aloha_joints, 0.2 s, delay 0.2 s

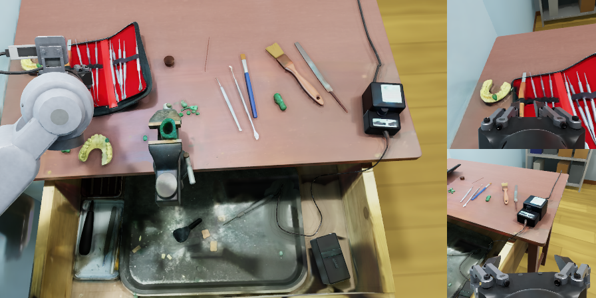R joints -132 49 109 121 50 -34 -55, 295 -450 106, 74 31 -60, 39 -92 0, 90. L joints 8 -45 22 -103 -108 42 -83, 641 271 59, 70 26 -67, 15 -97 -21, 24. Camera 169 -25 719, 38 -2 -93, -6 -100 0
[0.136, -0.783, 0.388, -1.798, -1.879, 0.735, -1.450, 0.27, -2.306, 0.859, 1.900, 2.117, 0.872, -0.599, -0.968, 1.00]

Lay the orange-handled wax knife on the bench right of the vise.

[-0.338, -0.787, 0.839, -1.527, -2.357, 0.735, -1.436, 0.27, -2.306, 0.859, 1.900, 2.117, 0.872, -0.599, -0.968, 1.00]
